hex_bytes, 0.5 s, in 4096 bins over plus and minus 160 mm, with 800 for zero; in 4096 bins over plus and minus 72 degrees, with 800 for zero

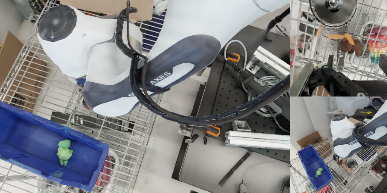R -141 659 219, 0 100 -1, -5 -1 -100, 78. Camera 758, 0 96 29, 100 0 0

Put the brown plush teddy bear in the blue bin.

7E57F19C98008008151E8
